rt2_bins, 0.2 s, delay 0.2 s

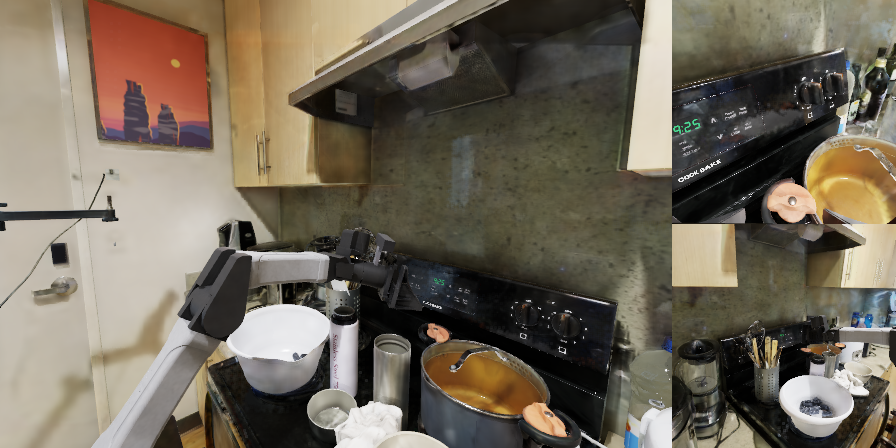R 615 -141 241, 69 -69 -24, -71 -70 -2, 66. Camera 11 -435 517, 73 67 -12, 67 -74 0

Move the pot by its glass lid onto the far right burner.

0 127 128 129 128 128 128 26
